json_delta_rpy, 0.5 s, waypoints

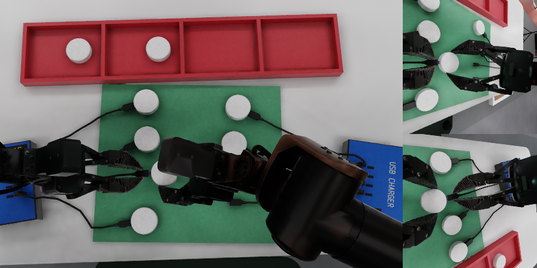R 399 63 49, 11 60 -79, 98 -18 0, 49. L 397 116 52, 5 -74 -67, -100 -6 0, 12. Camera 298 4 842, 21 -1 -98, 1 -100 1

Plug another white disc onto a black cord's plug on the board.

{"right": {"position": {"x": -0.3, "y": -0.5, "z": 0.5}, "rotation": {"roll": 0.1, "pitch": 0.1, "yaw": 0.0}, "grip": 0.36}, "left": {"position": {"x": 0.1, "y": -15.4, "z": -0.5}, "rotation": {"roll": -0.1, "pitch": 0.0, "yaw": -0.3}, "grip": 0.00}}
